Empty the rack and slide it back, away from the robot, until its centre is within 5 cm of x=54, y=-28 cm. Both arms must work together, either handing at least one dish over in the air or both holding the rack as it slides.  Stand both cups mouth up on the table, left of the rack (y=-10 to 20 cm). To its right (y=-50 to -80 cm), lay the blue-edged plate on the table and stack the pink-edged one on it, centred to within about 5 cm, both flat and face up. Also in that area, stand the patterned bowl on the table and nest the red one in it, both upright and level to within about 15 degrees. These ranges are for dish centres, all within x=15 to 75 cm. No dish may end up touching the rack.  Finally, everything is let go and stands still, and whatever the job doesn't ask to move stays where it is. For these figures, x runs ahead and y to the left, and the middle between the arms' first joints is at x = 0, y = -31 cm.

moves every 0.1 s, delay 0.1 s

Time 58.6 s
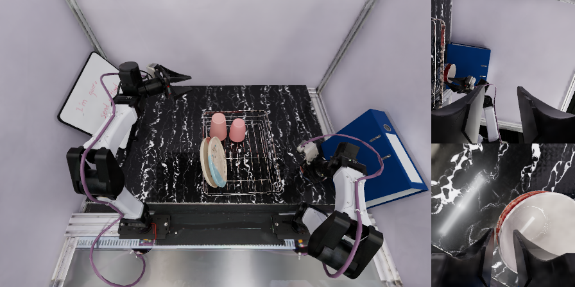C560 R596692330474583549575486564026 L479622387584512553502402519042

R487450504502500504507
R473462508501499508518
R463471513501500511513
R464479514501500511509
R465481518502502511515
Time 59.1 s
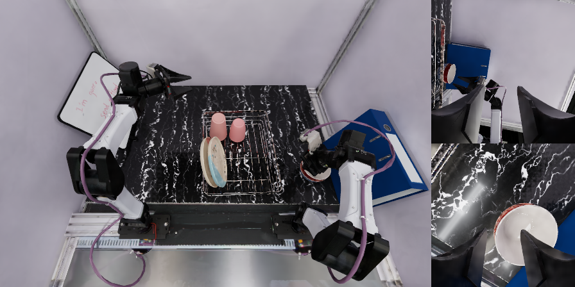C560 R590678334469580551574487566045 L479622387584512553502402519042

R467479524504504510514
R469477528506503509510
R468475532508504509515
R468475535509504509514
R468476535509504509510
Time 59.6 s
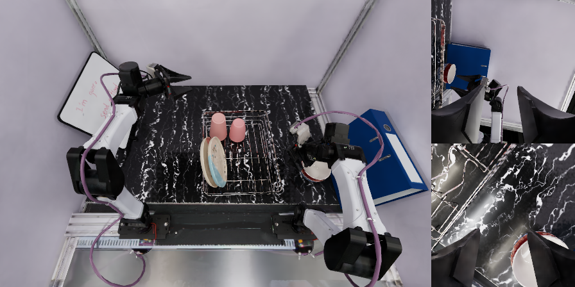C560 R577675340459576551574495567067 L479622387584512553502402519042

R467477537509504509511
R467477539510505508511
R467477540510505508508
R467478542511505507505
R468479543511506507500
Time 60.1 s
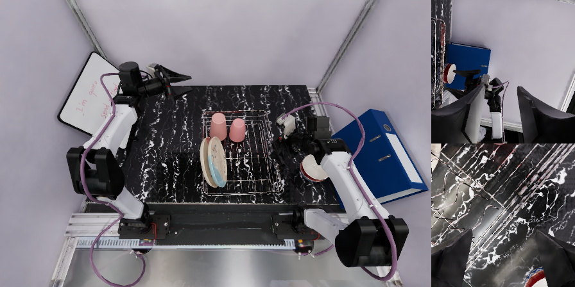C560 R562673348449569551572502569083 L479622387584512553502402519042

R467480545512506507500
R477480537511506505500
R477481538512506504500
R475484539512507504500
R470487541512506505500
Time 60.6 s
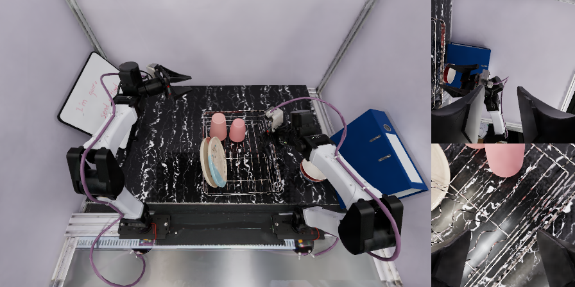C560 R550674357445563554572504569086 L479622387584512553502402519042

R477486535510506504500
R482486533511506504500
R484485531511507503500
R483486529511506503500
R484489526509505503500
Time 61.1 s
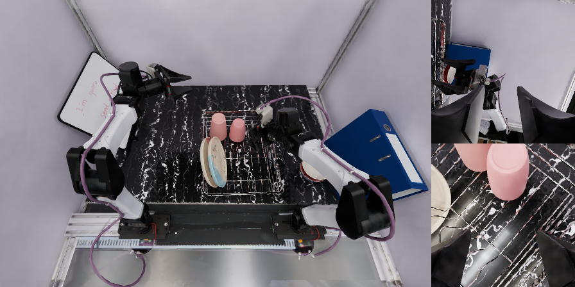C560 R541677364443559557573504569086 L479622387584512553502402519042

R488488524509505502500
R490487522508505502500
R491487520508505502500
R491487519508505502500
R492487519508505502500
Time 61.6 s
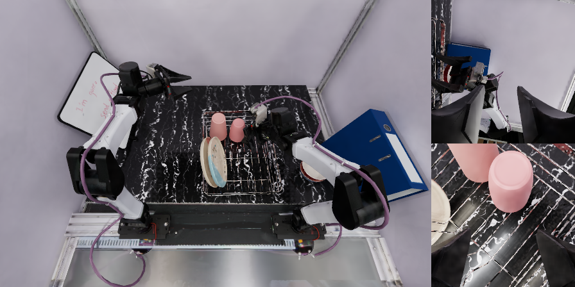C560 R537679368442557558573504568086 L479622387584512553502402519042

R492488518507505501500
R494488516507505501500
R496487515506505501500
R497485514506505501500
R498485513506504501500
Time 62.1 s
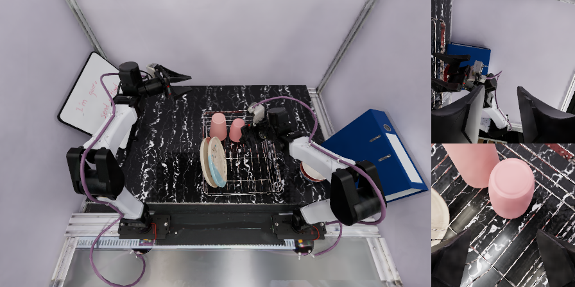C560 R535680370442556560573503568086 L479622387584512553502402519042

R498485513506504501500
R498485512506504501500
R498485511506503501500
R498488509504503501500
R499491506503502500500
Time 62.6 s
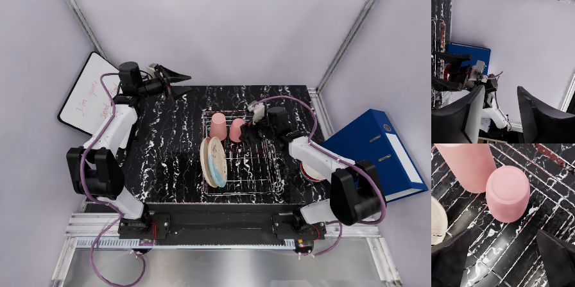C560 R535678372444554563575501566086 L479622387584512553502402519042

R500495503
hold
R501502499
R500502499
R500501499
R500501499
R500501499
R501502499
hold
R501502499
hold
R498505502
R495509505498499500500
R489514512
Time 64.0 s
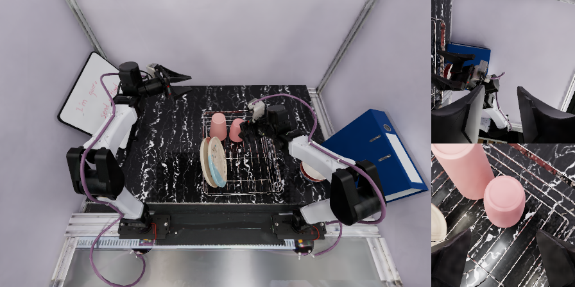C560 R534676373445553565576500565086 L479622387584512553502402519042

R484516518
R480514522
R479510525503500501500
R481504524504501502500
R484500523505501502500
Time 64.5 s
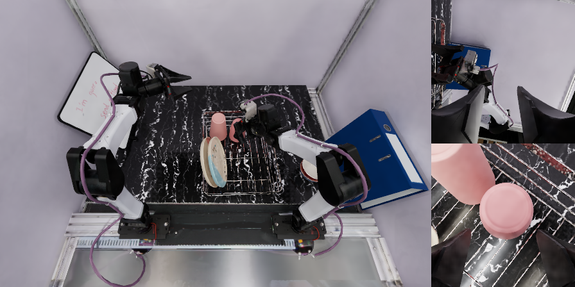C560 R529685379445557561575502566086 L479622387584512553502402519042

R489497518505501503500
R492496514505501503500
R495494509504501502500
R496493506503501502500
R497493504503501502500
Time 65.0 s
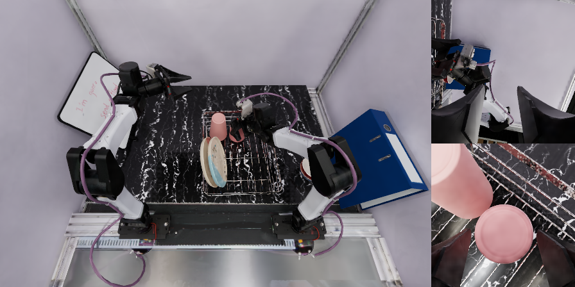C560 R526687383445555563575501566086 L479622387584512553502402519042

R497495503502500502500
R497496503502500502494
R497496502502500502494
R497496502502500501488
R498497502502500501488
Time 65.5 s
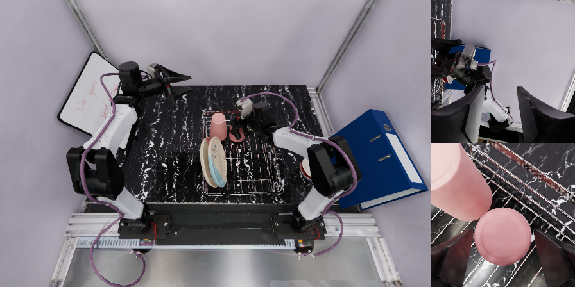C560 R526686384444554563575500566080 L479622387584512553502402519042

R498498501501500501488
R499499500500500501488
R500500499500500500488
R500501499500500500488
R500501499500500500488
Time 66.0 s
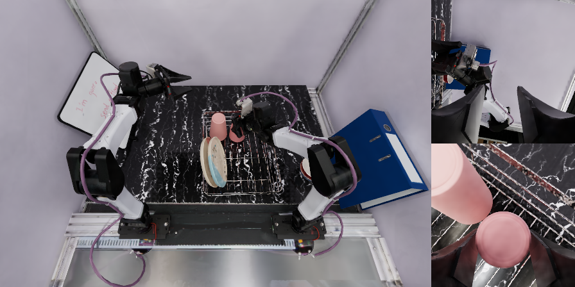C560 R525685385444552564575500566062 L479622387584512553502402519042

R500501499500500500494
R500501499500500500494
R500501499500500500494
R501501499500500500504
R501498499
R501493499
R501482499
R502469500
R508455500500502504500
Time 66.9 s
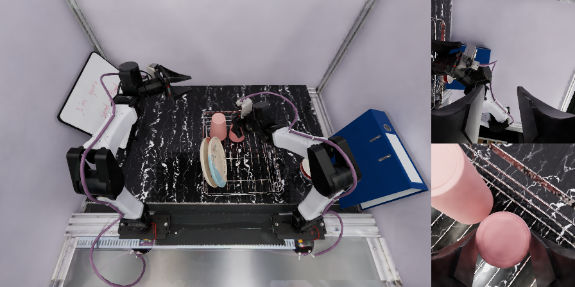C560 R525685385444553564575501566061 L479622387584512553502402519042

R514442501501504508500
R524439501501507514500
R530442501500508519500
R531449500498509523500
R525455497497507526500
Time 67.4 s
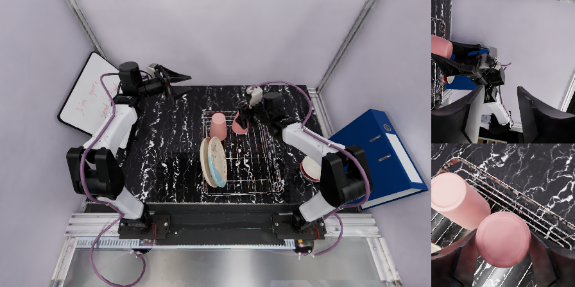C560 R531668387444545569580508560061 L479622387584512553502402519042

R514460494496505527500
R506462493497504529500
R499464494497503529500
R495464495498503530500
R491463497498502530500
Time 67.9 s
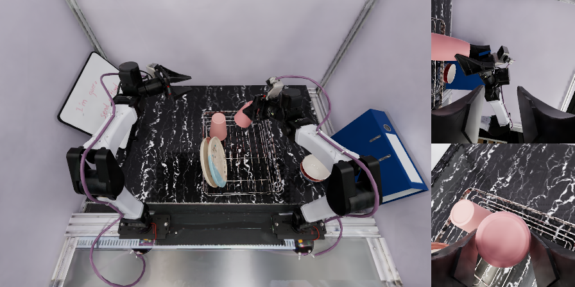C560 R536657387440531574579536549061 L479622387584512553502402519042

R489462498498502530500
R485463499498502530500
R483464500497501530500
R479469500496501530500
R476473502496500529500
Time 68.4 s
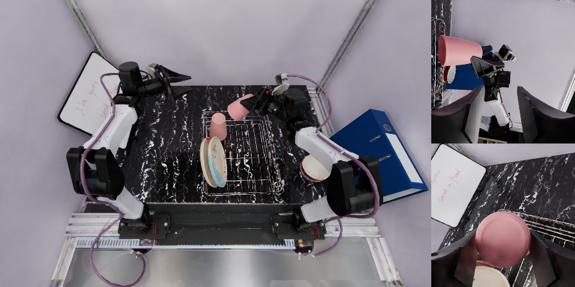C560 R532646388437513576565563543061 L479622387584512553502402519042

R473479503494500528500
R473483504493500528500
R475483506493502528500
R476481506494502529500
R478481506494503528500
